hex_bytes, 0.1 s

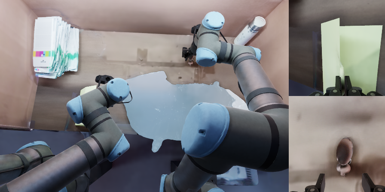R 241 867 420, 0 100 0, 99 0 -11, 61. L -249 796 159, -50 87 3, 87 50 -6, 8. Camera 916, -2 97 24, 100 2 0

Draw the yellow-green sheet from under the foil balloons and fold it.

8197FF80F80080080051C8008CC894800800800FF2
